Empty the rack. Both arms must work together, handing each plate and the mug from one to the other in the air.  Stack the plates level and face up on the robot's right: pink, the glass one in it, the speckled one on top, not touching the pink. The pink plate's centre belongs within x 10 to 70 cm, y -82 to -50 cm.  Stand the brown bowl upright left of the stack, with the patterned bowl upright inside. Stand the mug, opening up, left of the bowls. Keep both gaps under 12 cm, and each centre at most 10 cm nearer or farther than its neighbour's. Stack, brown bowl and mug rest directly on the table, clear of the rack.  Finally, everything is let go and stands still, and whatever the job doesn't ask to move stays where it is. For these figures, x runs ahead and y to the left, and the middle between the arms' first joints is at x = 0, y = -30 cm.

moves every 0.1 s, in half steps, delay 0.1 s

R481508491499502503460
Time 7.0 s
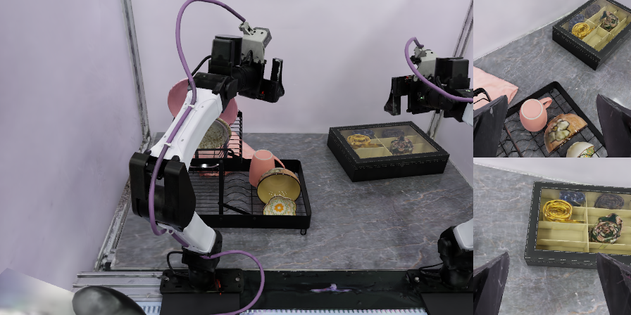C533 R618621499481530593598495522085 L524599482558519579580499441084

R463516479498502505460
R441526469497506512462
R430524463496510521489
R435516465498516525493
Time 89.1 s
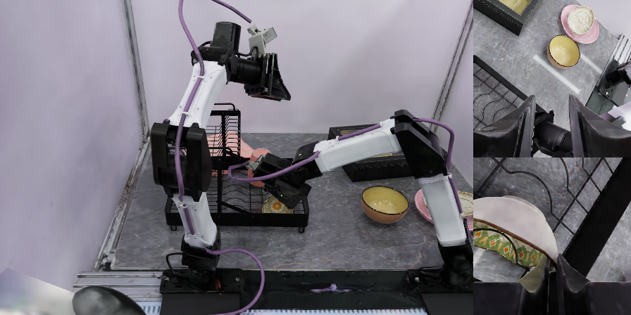C533 R541682466496569573566447554006 L535603475585535539551461423030

R499460513546502500494
R503454516550504500495
R502450519550504500495
R502446521552506500495
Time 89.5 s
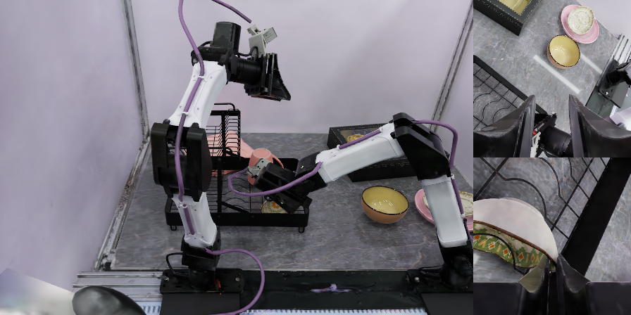C533 R541681466495556582564438546006 L535603475585535539551461423030

R501440523546506502495
R504434524545508503495
R505424522536510504495
R506414519531510506495
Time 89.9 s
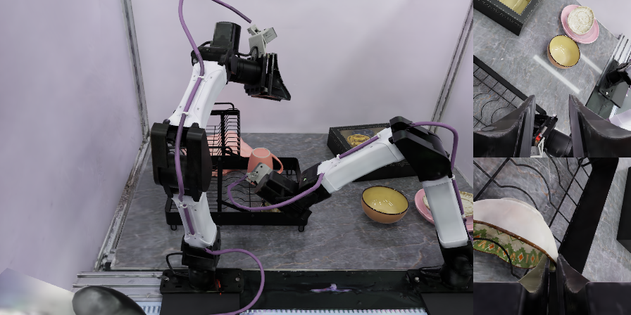C533 R540680467494544589561431539006 L535603475585535539551461423030

R504416515525510507495
R506420513521512508495
R507424510522512510495
R507424510520512511495
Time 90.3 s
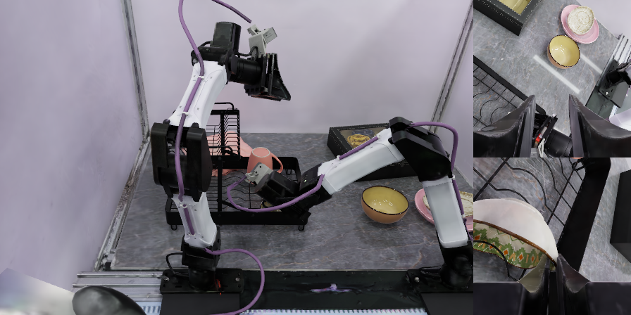C533 R540679467494542591560429537006 L535603475585535539551461423030

R507424510520512511495
R507424510520512511495
R505430511519512509495
R501446508515508509495
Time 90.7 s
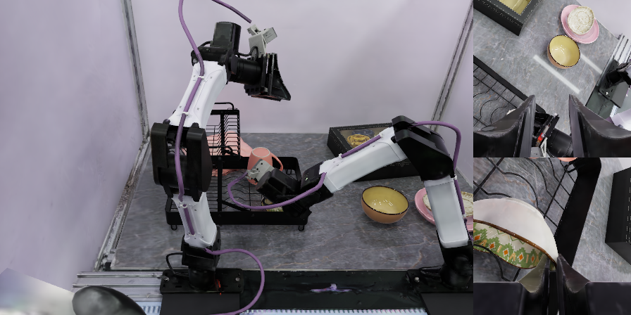C533 R541676468495539592562429533006 L535603475585535539551461423030

R500466504511506504495
R501484502505502502495
R500500500
R497506499
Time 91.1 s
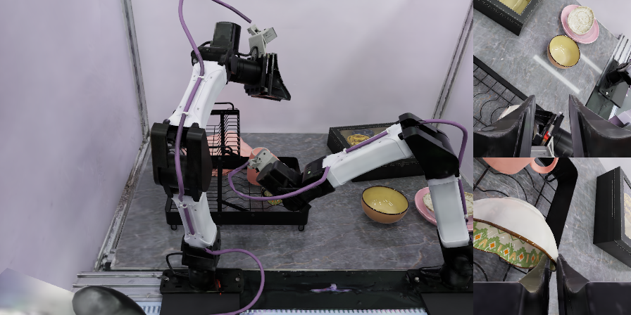C533 R541669469497533594565429527006 L535603475585535539551461423030

R497508499
R497508499
R497508499
R499508498
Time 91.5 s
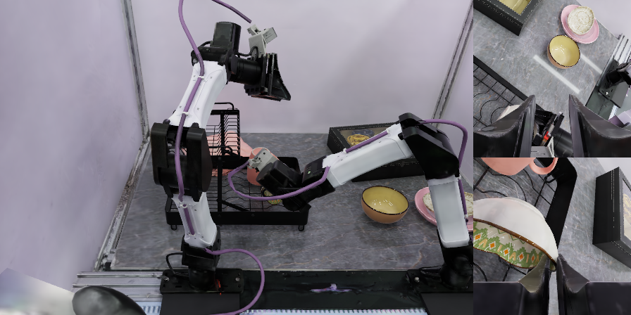C533 R541669470497532595565429526006 L535603475585535539551461423030

R499508498
R499508498
R501508497
R501508497
R502508499
R502508499
R502508499
R501508497
R501508497
R501488497497500499495
R502468499496502500495
